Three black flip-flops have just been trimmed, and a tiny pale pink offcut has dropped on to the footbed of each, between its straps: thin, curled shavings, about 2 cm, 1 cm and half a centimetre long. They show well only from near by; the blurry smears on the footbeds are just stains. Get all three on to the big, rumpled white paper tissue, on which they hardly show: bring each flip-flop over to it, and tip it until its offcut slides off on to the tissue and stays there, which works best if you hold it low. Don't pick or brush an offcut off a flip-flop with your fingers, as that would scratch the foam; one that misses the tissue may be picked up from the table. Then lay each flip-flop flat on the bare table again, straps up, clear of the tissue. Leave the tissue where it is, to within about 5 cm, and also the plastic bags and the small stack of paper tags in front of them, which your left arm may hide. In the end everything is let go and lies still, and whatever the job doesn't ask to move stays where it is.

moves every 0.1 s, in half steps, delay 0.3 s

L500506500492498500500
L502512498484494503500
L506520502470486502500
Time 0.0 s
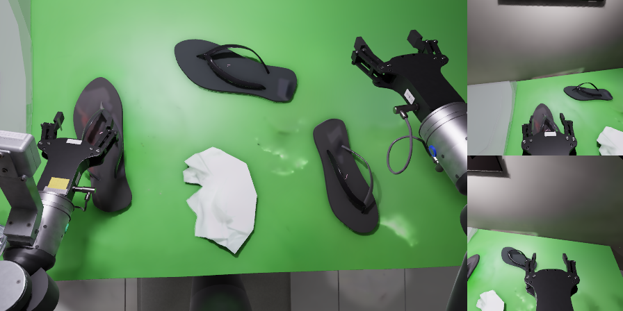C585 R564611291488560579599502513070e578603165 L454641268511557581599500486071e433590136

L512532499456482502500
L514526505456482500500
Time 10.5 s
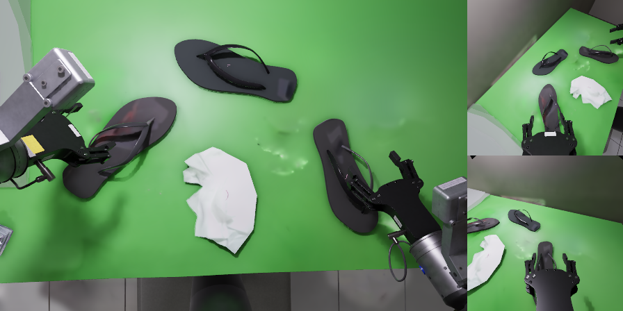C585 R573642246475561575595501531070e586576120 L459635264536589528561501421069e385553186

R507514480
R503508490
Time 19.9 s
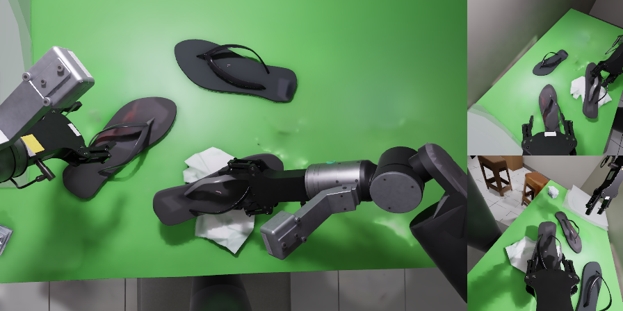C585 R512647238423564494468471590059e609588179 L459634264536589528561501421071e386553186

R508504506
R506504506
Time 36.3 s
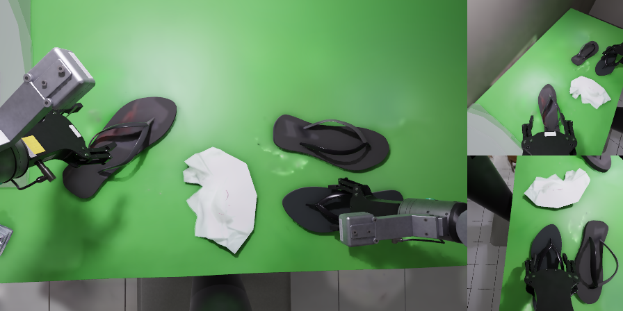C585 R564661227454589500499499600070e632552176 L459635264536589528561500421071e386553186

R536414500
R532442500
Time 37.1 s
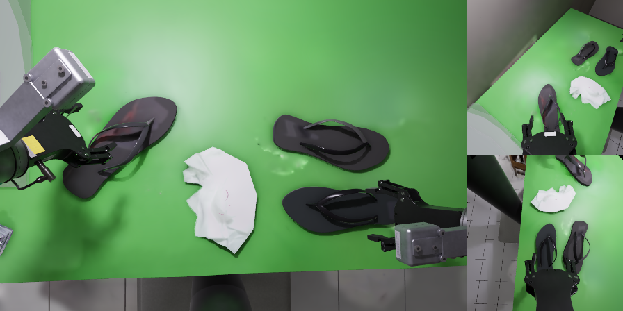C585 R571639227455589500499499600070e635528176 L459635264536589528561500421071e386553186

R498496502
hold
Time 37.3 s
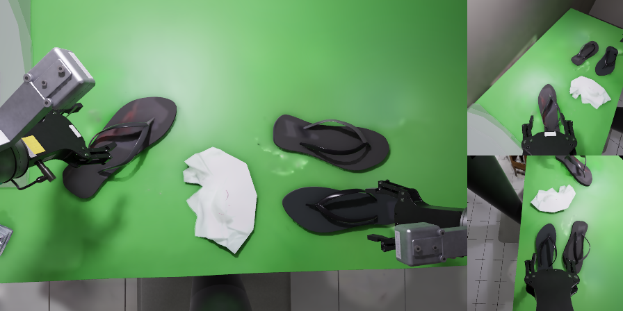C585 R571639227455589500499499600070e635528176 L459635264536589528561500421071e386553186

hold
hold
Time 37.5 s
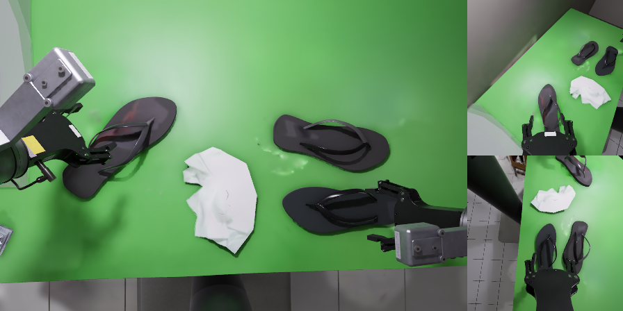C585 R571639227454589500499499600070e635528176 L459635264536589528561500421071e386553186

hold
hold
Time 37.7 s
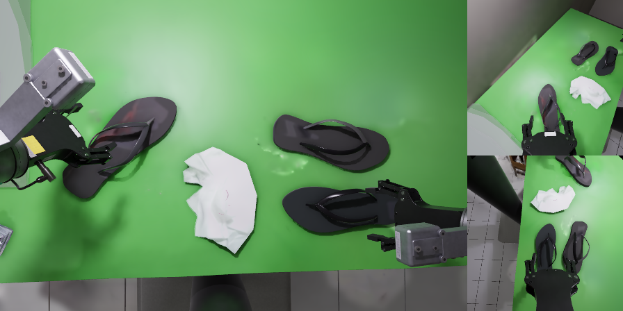C585 R571639227454589500499499600070e635528176 L459635264536589528561500421071e386553186

hold
hold
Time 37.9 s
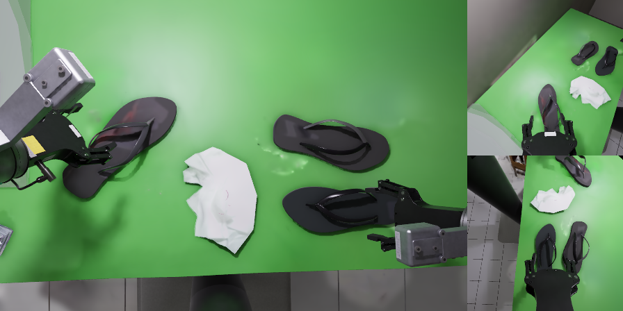C585 R571639227454589500498499600070e635528176 L459635264536589528561500421071e386553186

hold
hold
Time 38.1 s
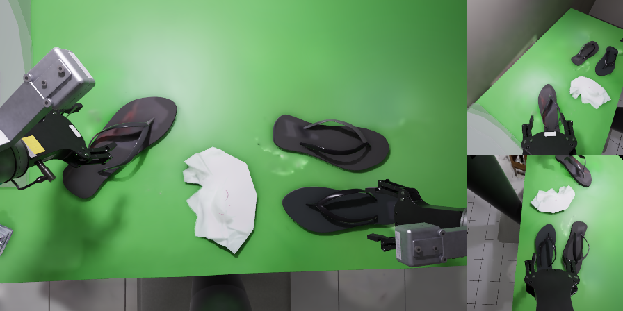C585 R571638227454589500498499600070e635528176 L459635264536589528561500421071e386553186

hold
hold
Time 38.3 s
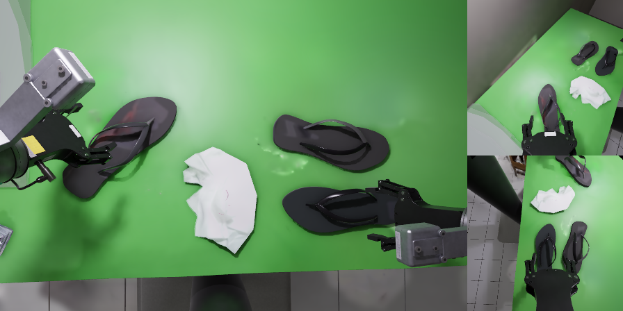C585 R571638227454589500498499600070e635528176 L459635264536589528561500421071e386553186

done
